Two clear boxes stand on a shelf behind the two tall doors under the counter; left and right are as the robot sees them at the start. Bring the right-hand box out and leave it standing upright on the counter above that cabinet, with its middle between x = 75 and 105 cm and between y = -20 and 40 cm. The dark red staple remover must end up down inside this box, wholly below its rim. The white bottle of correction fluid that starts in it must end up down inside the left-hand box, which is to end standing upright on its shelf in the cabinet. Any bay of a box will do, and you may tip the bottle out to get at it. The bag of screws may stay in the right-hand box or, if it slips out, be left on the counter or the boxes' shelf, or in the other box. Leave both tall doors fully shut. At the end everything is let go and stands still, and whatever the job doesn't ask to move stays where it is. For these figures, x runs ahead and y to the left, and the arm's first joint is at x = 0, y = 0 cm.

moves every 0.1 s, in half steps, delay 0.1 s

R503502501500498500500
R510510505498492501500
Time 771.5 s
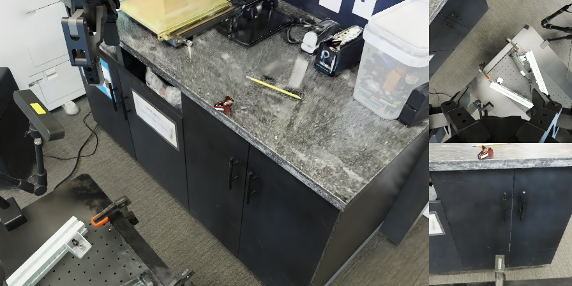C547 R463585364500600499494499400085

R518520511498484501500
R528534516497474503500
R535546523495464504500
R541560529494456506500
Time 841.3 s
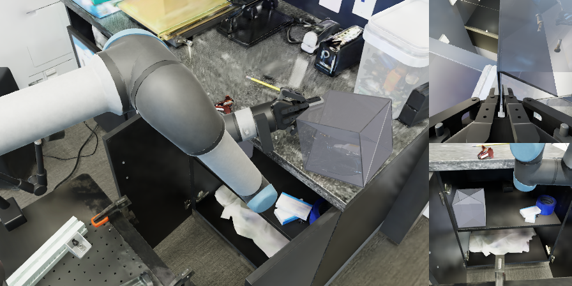C547 R564661432596478519527593474003

R494496508496498493497
R496496506496500493497
R494496506496500493497
R494494506496500493497
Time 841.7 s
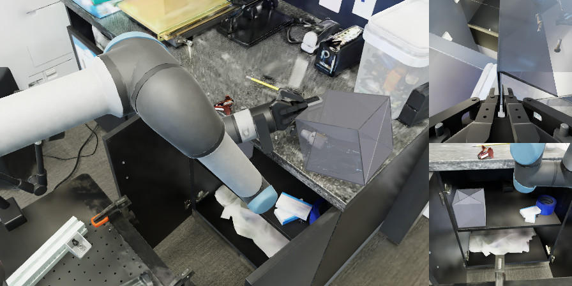C547 R564662433595475520530591471003

R494496506498500492497
R496494506498498494497
R496494506
R497492505
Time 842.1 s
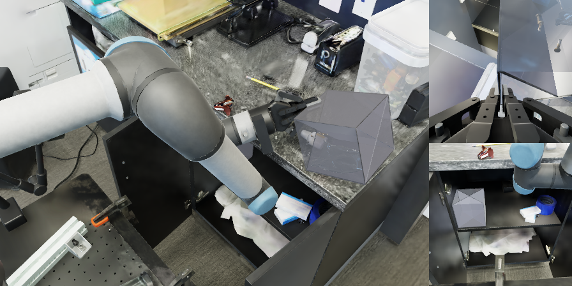C547 R563662433594473520532589469003

R499490504
R499492503
R499494503
R499494503
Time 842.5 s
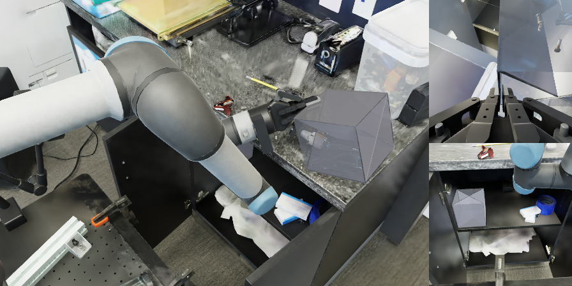C547 R563662433594472521533589469003

R501496502
hold
hold
hold
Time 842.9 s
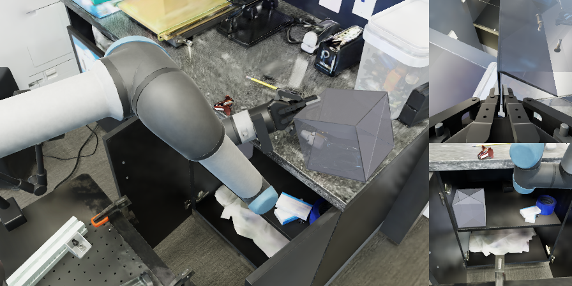C547 R563661434594472521533589469003

hold
R503488497
R505476496
R506466494
R508466493
R510470491
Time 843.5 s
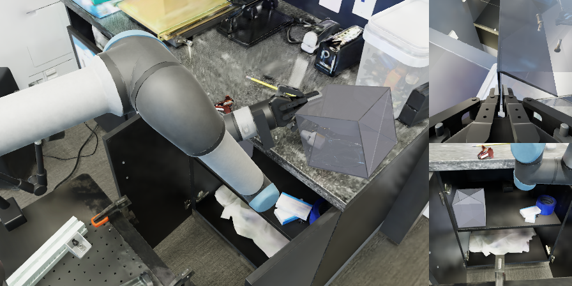C547 R563657433594472521534589469003

R508482493
R504492494
R503498495
R503498495
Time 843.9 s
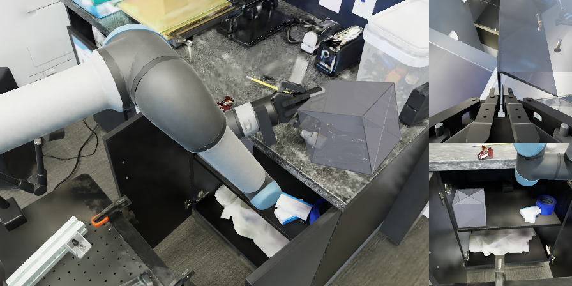C547 R564654433594472521534589469003

R503500495
R503500497
hold
hold
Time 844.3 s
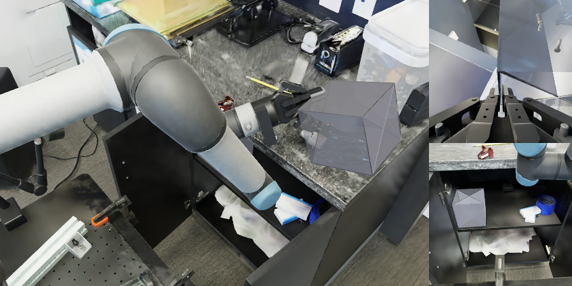C547 R564654432594472521533589469003

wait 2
R501498502
R501492508506498504497
R502484520511492509497
R501476535518488515497
R498470547521484520497
R494464554527482525497
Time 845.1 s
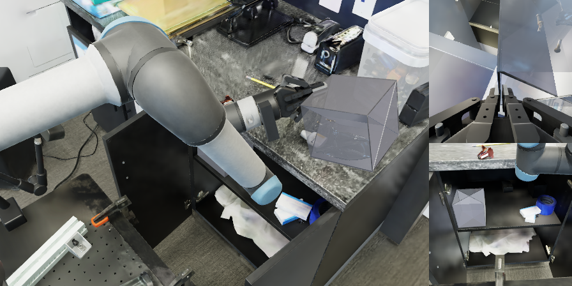C547 R565651436594477523528593478003

R490458560530480528497
R485456566534480533497
R480456567537480536497
R473456565540482540497
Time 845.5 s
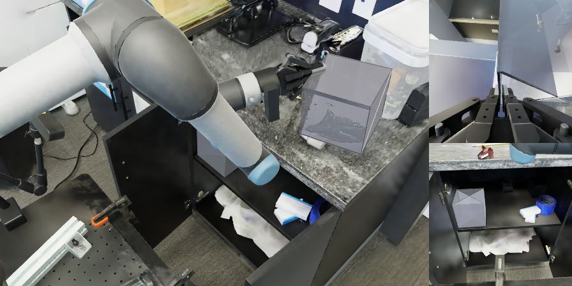C547 R564644446594490531511599499003

R466458564538482540497
R460460559539486542497
R454462555537488543497
R451464549537490543497
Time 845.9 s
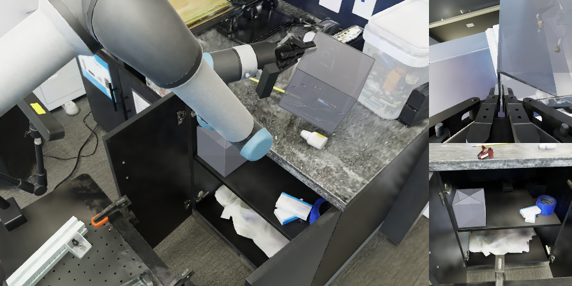C547 R558637456592506540484596524003

R447468544532492542497
R447474538532496540497
R449478531526498536497
R454482525522498531497
